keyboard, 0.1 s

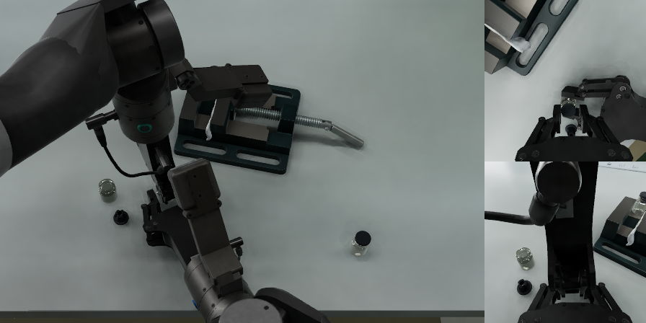R -66 720 378, -40 38 84, 90 0 43, 25. L -67 697 379, 4 100 1, 43 -1 -90, 24. Camera 735, 4 86 51, 100 -4 0

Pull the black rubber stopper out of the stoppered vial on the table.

R> x25 L> x11
